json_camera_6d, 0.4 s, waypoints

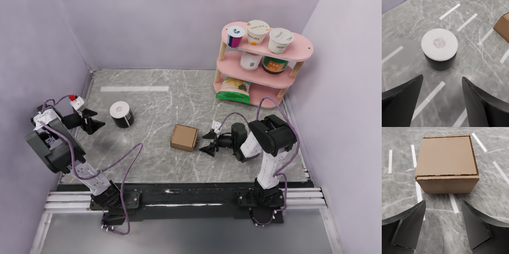R 57 76 1013, -95 -9 30, 24 -82 52, 69. L -415 -42 943, 68 -38 62, 69 63 -37, 72. Camera 949, 3 -51 -86
{"right": {"position": [0.057, 0.076, 1.013], "rotation": [-0.199, -0.565, -0.801, 0.241, -0.820, 0.519], "gripper": 0.069}, "left": {"position": [-0.415, -0.042, 0.943], "rotation": [0.250, -0.681, -0.689, 0.685, 0.627, -0.371], "gripper": 0.072}}

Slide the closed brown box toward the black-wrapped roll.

{"right": {"position": [0.028, 0.062, 1.018], "rotation": [-0.194, -0.557, -0.808, 0.242, -0.825, 0.511], "gripper": 0.070}, "left": {"position": [-0.411, -0.049, 0.954], "rotation": [0.126, -0.641, -0.757, 0.708, 0.593, -0.383], "gripper": 0.073}}
